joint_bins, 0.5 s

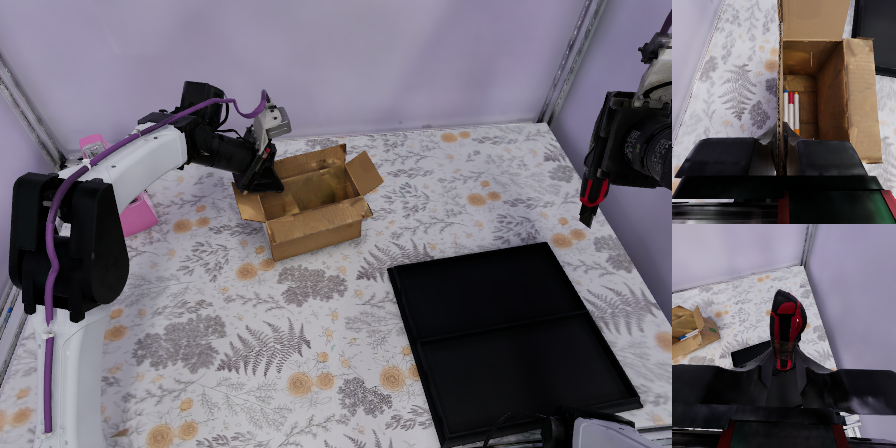R joints -15 61 72 -42 0 -1, 303 -385 313, 84 -21 -50, -24 -97 1, 35. L joints -16 132 113 -35 45 44, 504 57 110, 20 -80 -57, -97 -25 1, 3. Camera -105 -3 718, 63 -5 -77, -9 -100 -1

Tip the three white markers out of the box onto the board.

128 128 128 128 128 128 0 108 104 125 130 112 118 0
